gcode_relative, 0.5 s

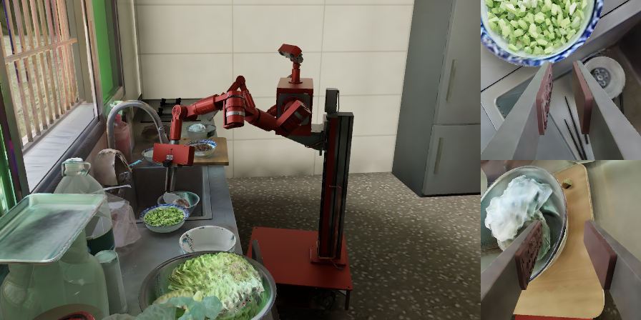R 565 -344 143, 57 37 -73, 10 -92 -39, 35. L 508 636 117, 4 39 -92, 96 -27 -7, 15. Base. Head 31 46. Camera 12 2093 784, 14 -93 -34, -99 -15 0

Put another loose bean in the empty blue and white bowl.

T1 G91 G1 X0.0 Y0.0 Z0.0 A0.0 B0.0 C0.0 S34.2
T2 G91 G1 X3.0 Y85.8 Z-21.9 A5.9 B-5.6 C18.3 S15.2
